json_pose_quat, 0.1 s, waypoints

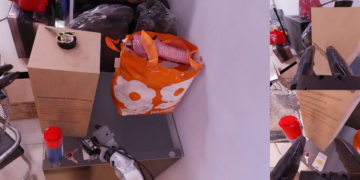R 315 -67 217, 76 52 -39, 58 -81 3, 61. L 452 158 359, 76 -63 -15, -64 -77 2, 21. Camera 13 -2 919, 54 -28 -79, -14 -96 25
{"right": {"position": [0.315, -0.067, 0.217], "rotation": [0.157, -0.792, -0.262, -0.529], "gripper": 0.061}, "left": {"position": [0.452, 0.158, 0.359], "rotation": [0.228, 0.716, -0.252, 0.609], "gripper": 0.021}}

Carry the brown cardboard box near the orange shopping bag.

{"right": {"position": [0.377, -0.146, 0.296], "rotation": [0.103, -0.781, -0.154, -0.597], "gripper": 0.046}, "left": {"position": [0.451, 0.158, 0.359], "rotation": [0.229, 0.714, -0.253, 0.611], "gripper": 0.020}}
